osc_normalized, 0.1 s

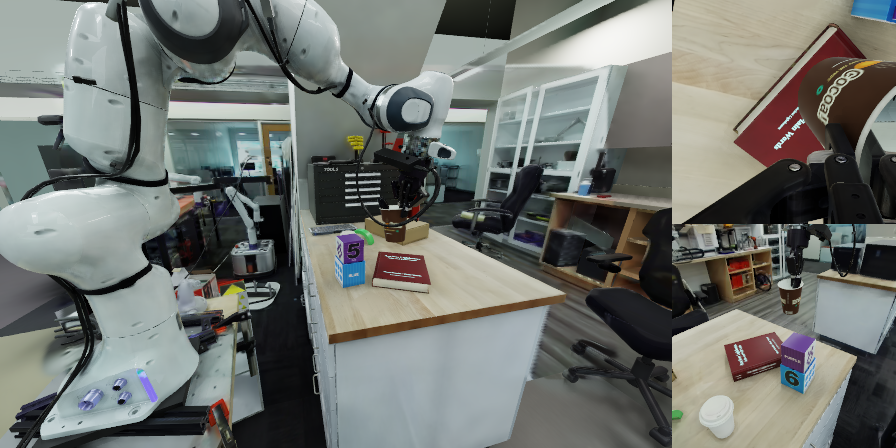R 639 53 296, -3 22 -97, -10 97 22, 9. Camera 214 -476 455, 35 89 -28, 93 -37 -2

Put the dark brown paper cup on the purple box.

[-0.054, 0.075, -0.001, 0.006, -0.002, 0.002, 0.80]
